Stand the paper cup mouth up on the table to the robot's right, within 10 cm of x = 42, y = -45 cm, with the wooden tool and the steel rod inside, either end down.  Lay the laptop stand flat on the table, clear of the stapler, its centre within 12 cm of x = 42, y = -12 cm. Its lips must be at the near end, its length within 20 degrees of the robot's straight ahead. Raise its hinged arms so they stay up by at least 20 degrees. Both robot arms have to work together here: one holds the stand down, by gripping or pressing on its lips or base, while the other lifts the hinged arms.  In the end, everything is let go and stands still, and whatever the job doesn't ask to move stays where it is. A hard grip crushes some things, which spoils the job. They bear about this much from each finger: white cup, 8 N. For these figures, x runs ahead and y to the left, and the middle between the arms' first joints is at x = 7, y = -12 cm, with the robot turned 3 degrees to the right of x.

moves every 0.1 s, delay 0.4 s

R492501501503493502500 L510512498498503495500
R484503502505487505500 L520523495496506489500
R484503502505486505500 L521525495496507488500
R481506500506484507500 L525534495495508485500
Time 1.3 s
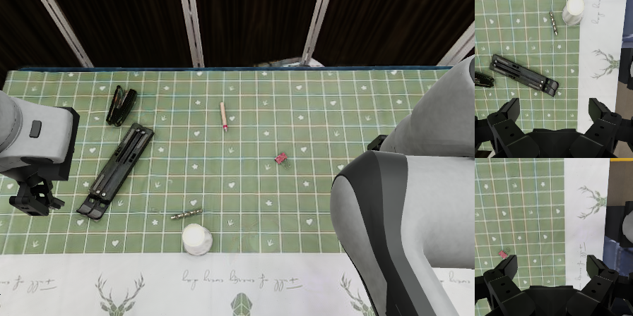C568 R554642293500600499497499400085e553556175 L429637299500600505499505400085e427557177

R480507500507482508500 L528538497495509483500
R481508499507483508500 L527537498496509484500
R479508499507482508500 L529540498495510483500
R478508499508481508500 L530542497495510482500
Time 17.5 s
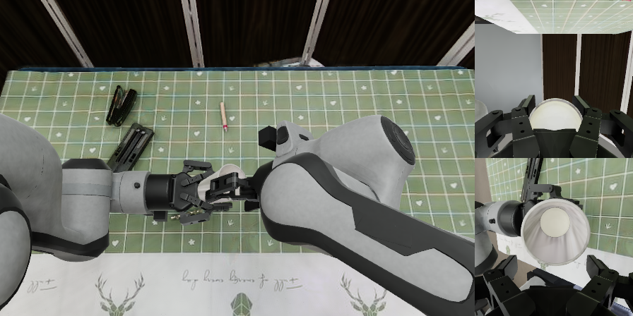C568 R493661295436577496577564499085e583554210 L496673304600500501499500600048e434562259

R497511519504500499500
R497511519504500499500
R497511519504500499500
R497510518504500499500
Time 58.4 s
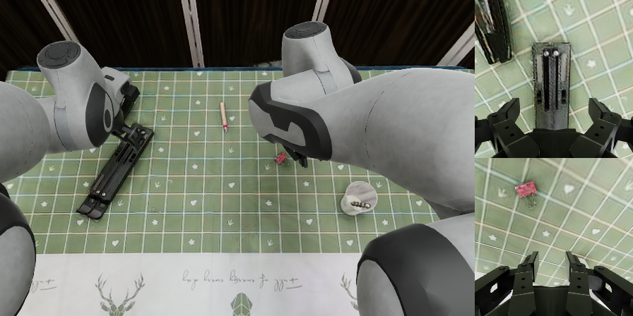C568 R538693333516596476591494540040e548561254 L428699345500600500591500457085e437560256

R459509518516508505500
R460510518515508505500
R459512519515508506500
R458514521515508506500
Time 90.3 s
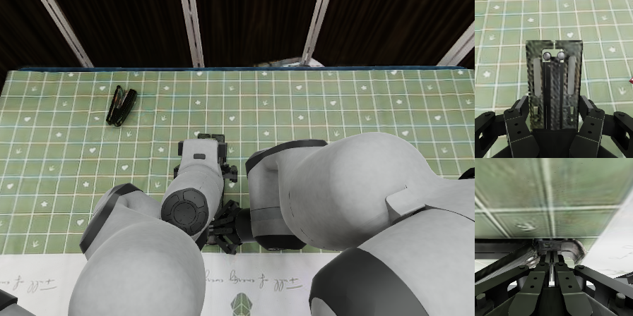C568 R481713293424564503496500400001e540563256 L483695327502584554600500496061e470562232

R503502498 L502503498
R503502498 L502503498
R503502498 L502503498
R503502498 L502503498
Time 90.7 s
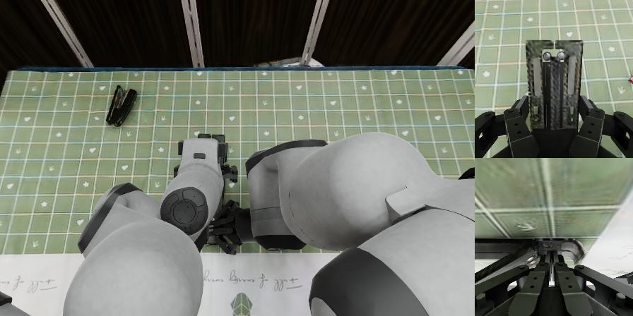C568 R481713293424564503496500400001e540563256 L484695327502584553600500496061e470561232

R503502498 L502503499
R503502498 L502503499500500501525
R503502498 L502503499500500501525
R503502498 L502503499500500501525
R503502498 L501501502501500500517
R503502498 L498498507502499500508
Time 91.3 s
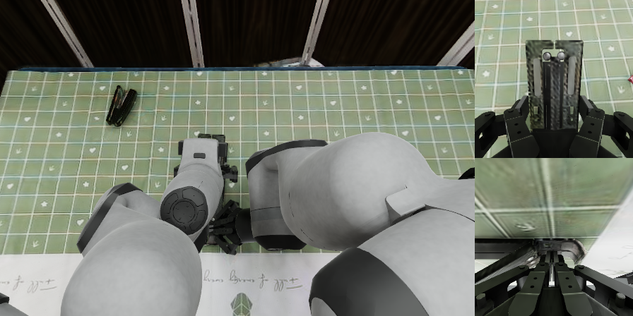C568 R481713293424564503496500400001e540563256 L484695327502585553600500496061e469561232

R503502498 L496498508
R503502498 L496498508
R503502498 L496498508
R503502498 L497498508
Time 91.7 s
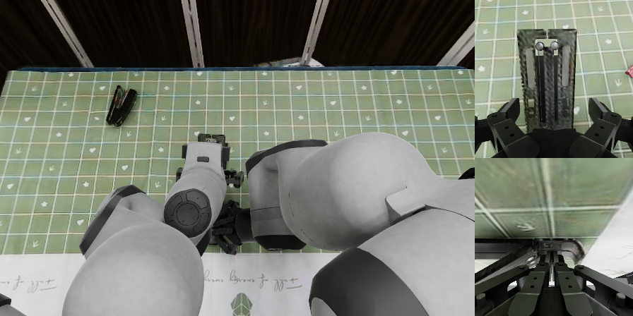C568 R481713293424564503496500400001e540563256 L485697325503586551600500494085e469561232

R503502498 L499498506
R503502498 L500498505
R503502498 L501500503
R507488499 L497488498
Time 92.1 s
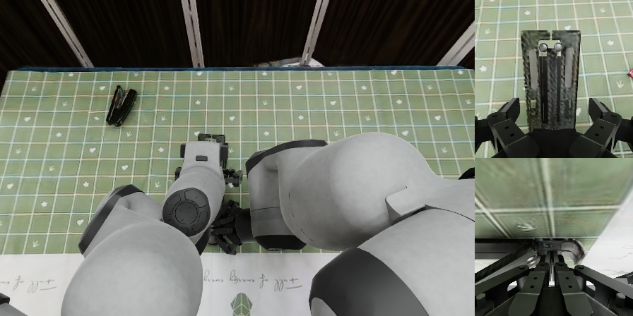C568 R481713293424564503496500400001e540563256 L484696326502586552600500496085e469561232

R512474500 L494475494
R523460508499500494499 L479466493493500502500
R533447516499500489499 L466465488484501501500
R535442521499501487499 L459472486477502500500e434469476
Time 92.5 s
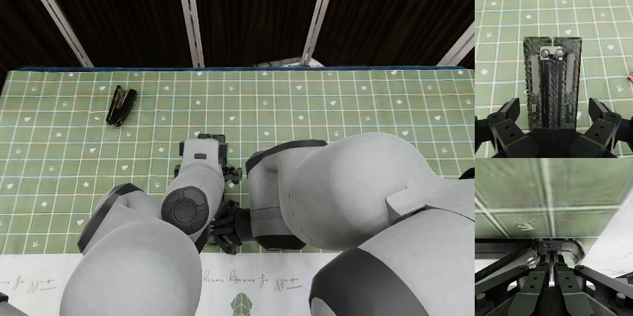C568 R481713293424564503496500400001e541562254 L484694328502584554600500496085e468560229

R534441521500501486499 L454479484473502498500e436472483
R534446517500501486499 L452486483471503497500e445479488
R526460508499501489499 L465496482475503496500e459485494
R527465507499502489499 L470497484476504496500
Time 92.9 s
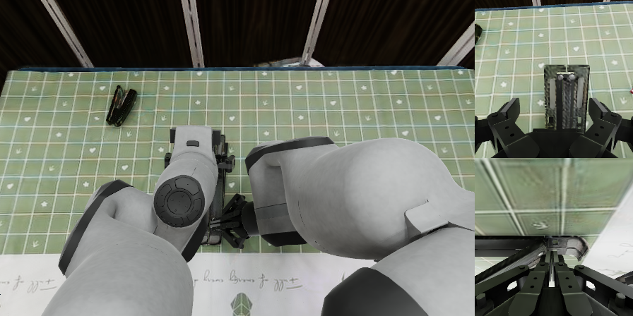C568 R489705299431572501498500400001e543558247 L475681331497585552600504499085e462556221

R530467508498501488499 L475498484478504497500
R534465512498501486499 L475498486478504498500
R538462513499502484540 L477498486481504498500
R540460514499502483540 L479498487483503499500
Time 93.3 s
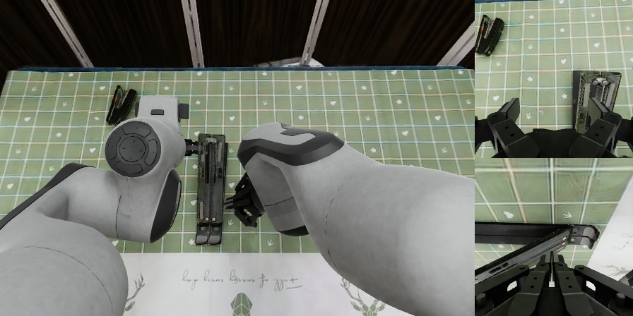C568 R495695305438579502499502400001e545553237 L463674331497592538600503499085e454552217

R540460513500502483540 L481500486484503499500
R542462509500502483540 L488504485487504500500
R544465504499502483540 L492508484489504500500
R546467499498502483540 L496511483491504500500
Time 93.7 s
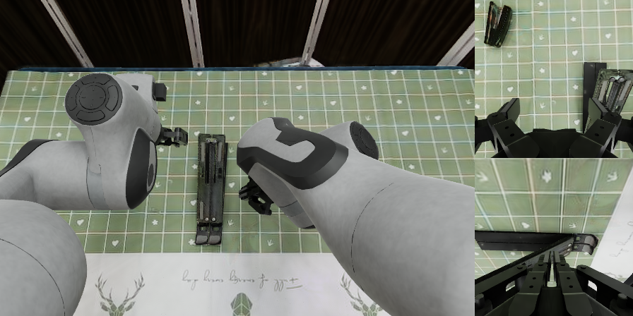C568 R505688310451587500501500400014e547551230 L455670332499597525600501499085e451551216

R548469494498502483540 L497513482492504500500
R550471490498503483536 L497514483492504501500
R550473487498503483527 L497514483492504500500
R537479486498503488518 L497512486493503500500
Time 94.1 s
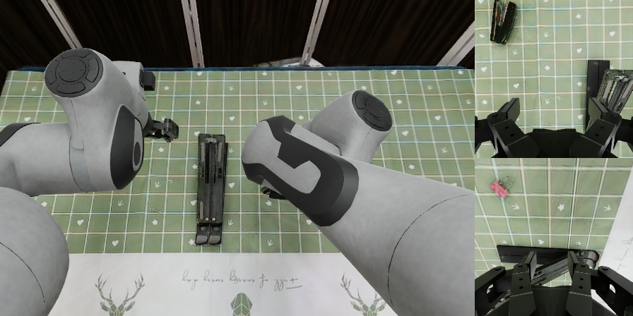C568 R518681315467594501502502400049e549549223 L452668332500598521600500499085e450551217

R534482483498503489510 L498509491496502500500
R532485481498503489500 L499507495
R532487480498503488500 L500505498
R530488480499503489500 L501503499
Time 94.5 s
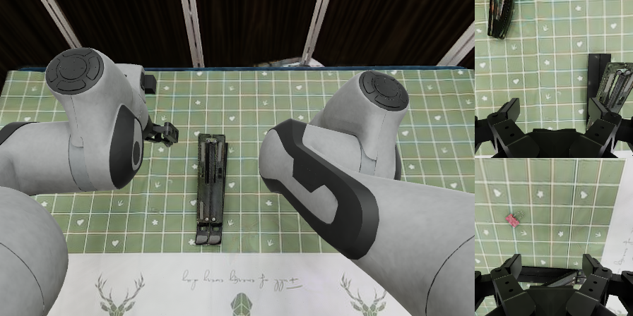C568 R531675316482598501503501400085e551549217 L452670329500599515600501496085e450551217

R523489482499503491500 L502501501
R520489482499503492500 L501500501
R519489482499503493500 L501500502
R518490483499504493500 L501499502
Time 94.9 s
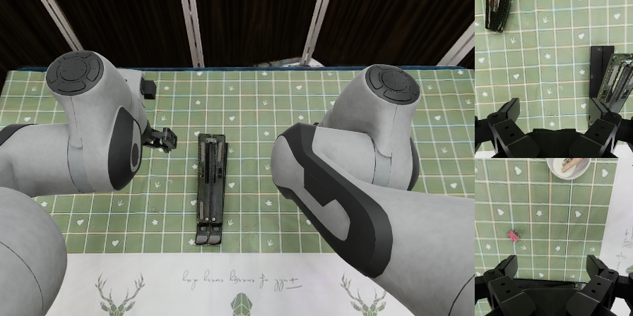C568 R538674315489599500504500400085e551548215 L451671328500599514600501496085e450551217

R518490483500504493500 L501499502
R518490483500504493500 L501499502
R518490483499503493500 L501499502
R516490484499503493500 L501499502
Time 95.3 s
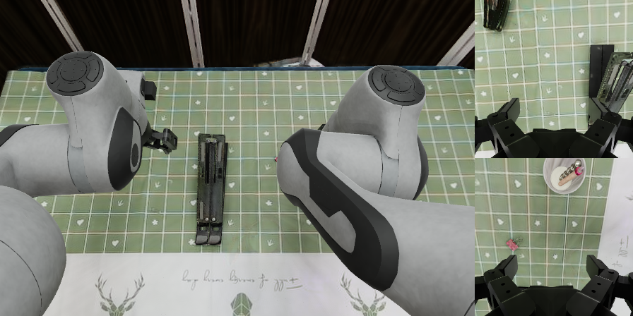C568 R542673314493600500504500400085e551548213 L451672327500599513600501496085e449551217

R513491485499504494500 L501499502
R510491486500504495500 L501499502
R509492486500504495500 L501499502
R508492486500504495500
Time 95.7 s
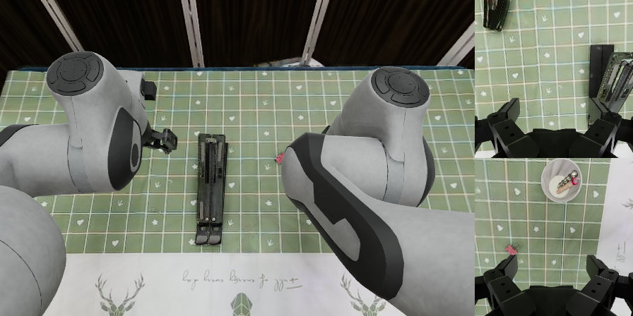C568 R544672313496600500504500400085e551548211 L451672327500599514600501496085e449551217

R508492487500504495500
R506492488500503496500
R504493492500502498500
R502495496
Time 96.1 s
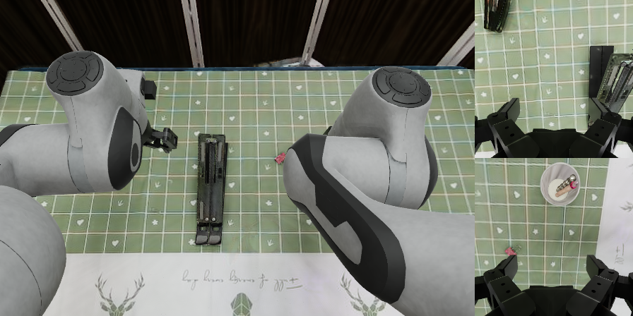C568 R546672312497600500504500400085e551548210 L451671328500599514600501495085e449551217

R501498499
hold
R499502502
R499502502
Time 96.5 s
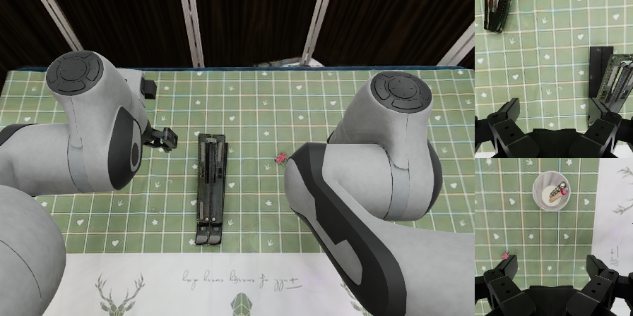C568 R547670309500600500501500400085e550548206 L452671328500599514600500495085e449551217

R499502502
R499502502
R499502502
R499502502
R499502503
R499501503
R499500503
R499499504
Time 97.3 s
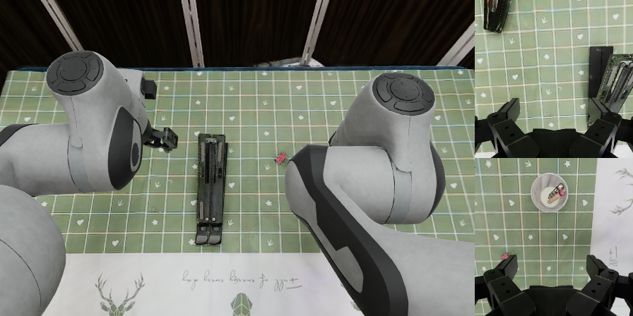C568 R547670308500600499501499400085e550548205 L452671328500599514600500495085e449551217

R500499503
R500499502
hold
hold
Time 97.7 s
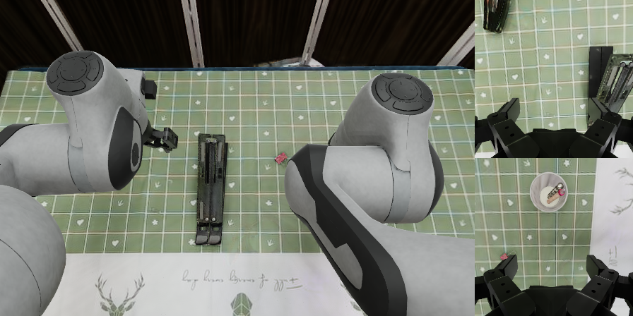C568 R547670309500600499501499400085e550548206 L452671328500599514600500495085e449551217

hold
hold
hold
hold
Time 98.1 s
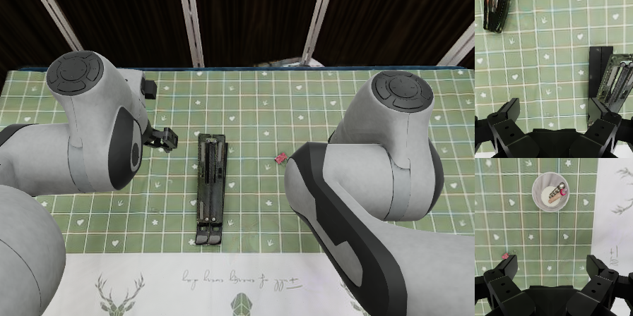C568 R547670309500600499501499400085e550548206 L452671328500599514600500495085e449551217

hold
hold
hold
hold
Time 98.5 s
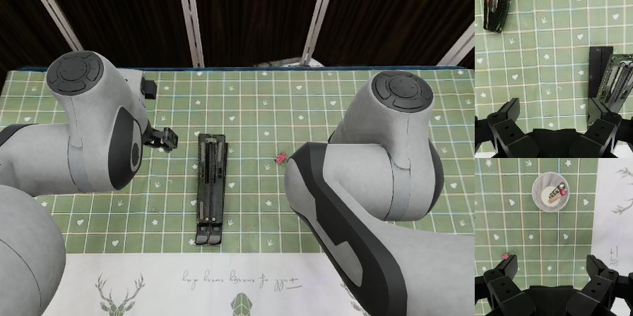C568 R547670309500600499501499400085e550548206 L452671328500599514600500496085e449551217

hold
hold
hold
hold
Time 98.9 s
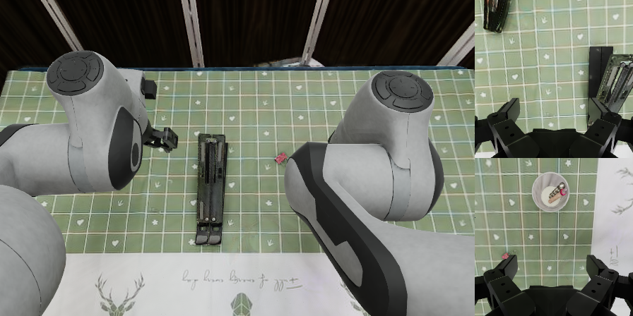C568 R547670309500600499501499400085e550548206 L452671328500599514600500496085e449551217

done
